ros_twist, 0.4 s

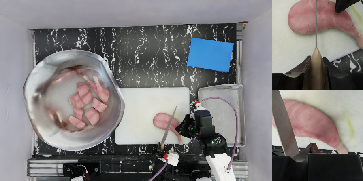R 252 -205 75, 9 28 -96, -35 -89 -29, 0. L 166 -121 89, 76 -29 -59, -39 -92 -5, 20. Camera 455 0 852, -2 1 -100, 0 -100 -1

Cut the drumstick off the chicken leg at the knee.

right_twist: {linear: {x: -0.001, y: 0.001, z: -0.001}, angular: {x: 0.00, y: 0.00, z: 0.00}}
right_gripper: {position: 0.000}
left_twist: {linear: {x: -0.001, y: 0.000, z: 0.001}, angular: {x: -0.01, y: 0.00, z: -0.01}}
left_gripper: {position: 0.000}
